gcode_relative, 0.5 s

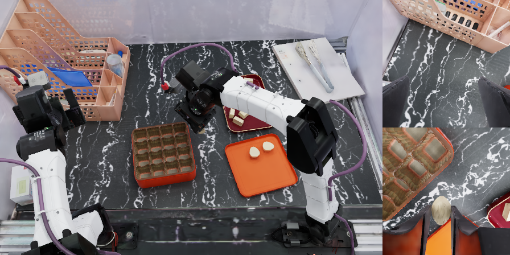R 300 29 112, 22 33 -92, 81 -58 -1, 26. L 265 412 213, 77 33 -54, 40 -92 0, 91. Camera -222 25 929, 53 2 -85, 0 -100 -3

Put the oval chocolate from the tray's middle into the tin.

T1 G91 G1 X-38.0 Y35.7 Z-23.0 A-1.1 B0.8 C3.1 S11.1
T2 G91 G1 X0.0 Y0.0 Z0.0 A0.0 B0.0 C0.0 S92.2
